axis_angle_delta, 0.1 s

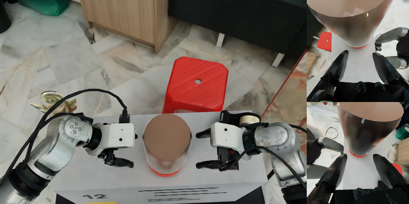R 321 -99 477, 3 75 -66, 99 4 9, 57. L 312 69 474, 10 -62 -78, -99 -2 -12, 57. Camera 99 -8 1071, 50 5 -86, 7 -100 -1

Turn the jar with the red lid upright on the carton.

right position: 1.2 0.6 -0.8; rotation: 0.06 -0.07 1.00 4.9; gripper: 5.6
left position: 1.4 -0.8 -0.4; rotation: -0.02 -0.28 -0.96 5.1; gripper: 5.6
